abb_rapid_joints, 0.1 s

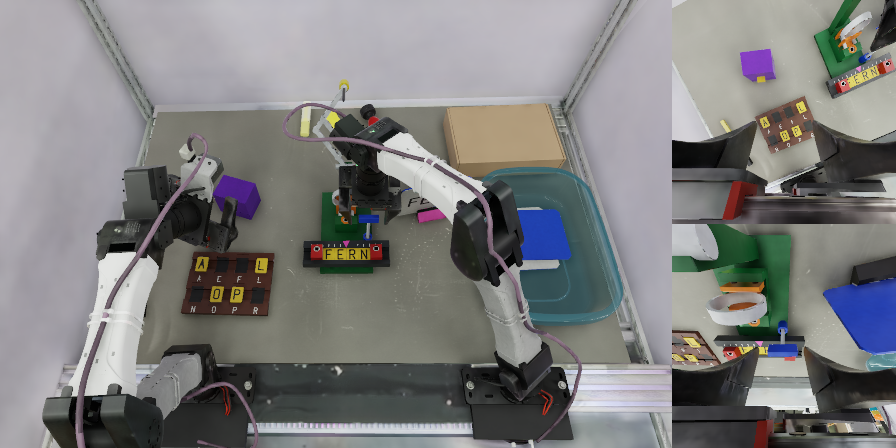R joints 39 127 117 -73 5 39, 335 -26 102, 14 2 -99, -1 -100 -2, 75. L joints 3 58 57 -47 18 20, 266 277 203, 65 -29 -70, -40 -91 0, 91. Camera -167 8 959, 49 4 -87, 1 -100 -4
T_ROB_R: MoveAbsJ [38.8,126.6,117.0,-72.9,5.2,39.1], vmax, fine, tool0;
T_ROB_R: g_MoveTo 74.9;
T_ROB_L: MoveAbsJ [2.5,57.5,56.9,-46.7,18.3,19.5], vmax, fine, tool0;
T_ROB_L: g_MoveTo 90.7;

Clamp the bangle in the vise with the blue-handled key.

T_ROB_R: MoveAbsJ [38.3,126.5,116.9,-72.4,4.4,38.3], vmax, fine, tool0;
T_ROB_R: g_MoveTo 75.8;
T_ROB_L: MoveAbsJ [2.5,57.5,56.9,-46.8,18.3,19.5], vmax, fine, tool0;
T_ROB_L: g_MoveTo 91.6;
